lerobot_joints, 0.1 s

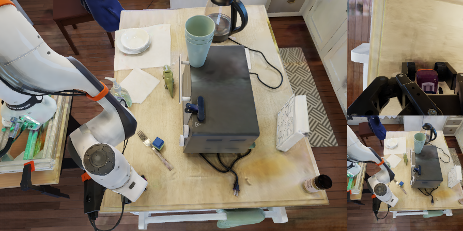R joints -18 25 -22 -130 19 151 -61, 399 -357 16, 0 -1 -100, -12 99 -1, 53. Camera 562 -500 832, 1 45 -89, 100 -8 -2
{"j1.pos": -18.0, "j2.pos": 24.9, "j3.pos": -21.9, "j4.pos": -129.7, "j5.pos": 19.2, "j6.pos": 151.5, "j7.pos": -61.4, "grip.pos": 60}

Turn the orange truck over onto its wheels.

{"j1.pos": -18.4, "j2.pos": 25.0, "j3.pos": -21.5, "j4.pos": -129.6, "j5.pos": 19.7, "j6.pos": 150.8, "j7.pos": -62.0, "grip.pos": 83}
